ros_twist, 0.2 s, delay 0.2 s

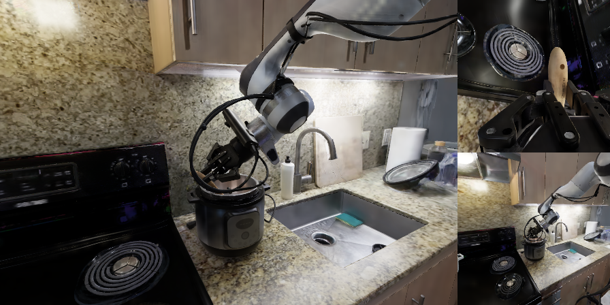R 647 201 278, 28 76 -59, 88 4 47, 23. Camera 98 382 490, 88 -41 -24, -43 -90 -2

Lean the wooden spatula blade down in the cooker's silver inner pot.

twist: {linear: {x: 0.004, y: -0.009, z: -0.012}, angular: {x: 0.00, y: 0.00, z: -0.03}}
gripper: {position: 0.000}
